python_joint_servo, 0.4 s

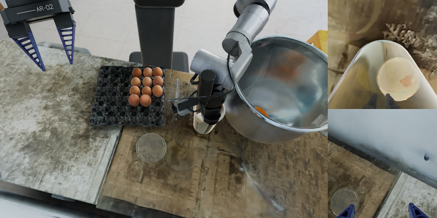R joints -77 -66 22 -102 -71 88 -60, 536 -200 435, 72 23 -65, 31 -95 0, 54. L joints -75 35 -61 -55 70 82 135, 490 176 60, 4 3 -100, -99 -15 -5, 11. Camera 820 17 783, -46 0 -89, 0 100 0
right.servo_j([-1.343, -1.150, 0.387, -1.776, -1.233, 1.529, -1.052])
right.gripper.move(0.054)
left.servo_j([-1.313, 0.618, -1.071, -0.966, 1.223, 1.423, 2.349])
left.gripper.move(0.011)

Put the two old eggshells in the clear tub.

right.gripper.move(0.053)
left.servo_j([-1.325, 0.636, -1.058, -0.998, 1.235, 1.444, 2.340])
left.gripper.move(0.012)
